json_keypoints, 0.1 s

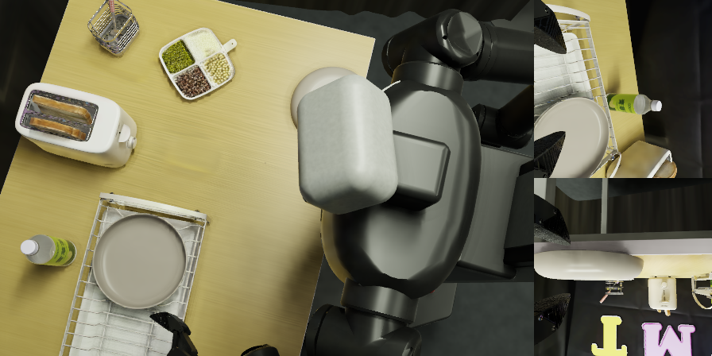R -7 -283 27, 99 0 -10, 10 0 99, 62. L 377 340 232, 78 -21 -58, -25 -97 1, 92. Camera 157 181 1353, 5 -18 -98, -97 -25 0
{"right": {"points": [-125.9, -282.5, 39.9, -10.8, -282.5, -13.4, -2.3, -282.9, 68.1]}, "left": {"points": [282.6, 365.6, 301.7, 362.4, 285.8, 232.1, 391.1, 394.5, 231.3]}}

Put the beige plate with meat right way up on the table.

{"right": {"points": [-112.5, -283.6, 36.8, 2.5, -283.7, -16.5, 11.1, -283.8, 65.1]}}
